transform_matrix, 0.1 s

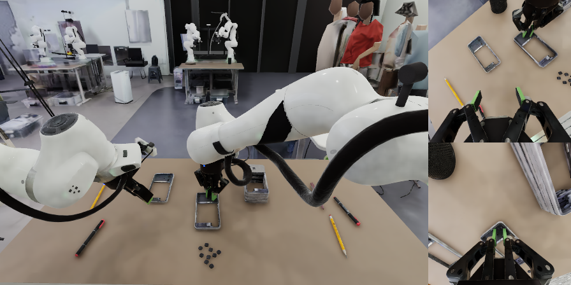R 579 10 18, 0 0 -100, -58 -82 0, 13. L 468 226 110, 45 -18 -87, -52 -85 -9, 81. Camera -104 -9 585, 89 1 -46, 1 -100 0
right matrix: 0.818 -0.575 0.005 0.579 -0.575 -0.818 -0.002 0.010 0.005 -0.001 -1.000 0.018; gripper: 0.013
left matrix: 0.723 -0.522 0.452 0.468 -0.499 -0.848 -0.182 0.226 0.478 -0.094 -0.873 0.110; gripper: 0.081

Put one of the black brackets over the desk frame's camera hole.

right matrix: 0.818 -0.576 0.003 0.578 -0.576 -0.818 -0.002 0.009 0.004 0.000 -1.000 0.026; gripper: 0.024
left matrix: 0.746 -0.503 0.436 0.470 -0.480 -0.860 -0.170 0.220 0.461 -0.083 -0.883 0.107; gripper: 0.041
